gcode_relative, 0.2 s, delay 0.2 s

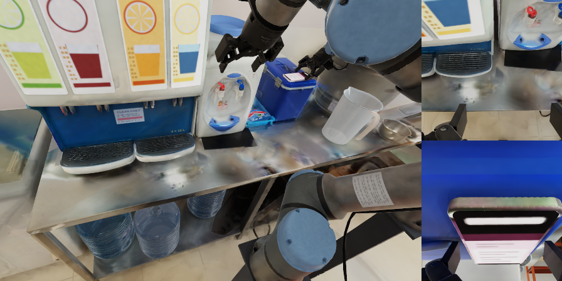R 756 -258 294, 0 66 -75, -100 -1 -1, 87. L 371 360 537, 48 1 -88, 0 -100 -1, 87. Camera -79 616 765, 65 -31 -69, -32 -94 12

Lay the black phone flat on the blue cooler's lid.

T1 G91 G1 X-0.5 Y-1.8 Z10.9 A0.0 B0.0 C0.0 S87.6
T2 G91 G1 X0.0 Y0.0 Z0.0 A0.0 B0.0 C0.0 S87.6
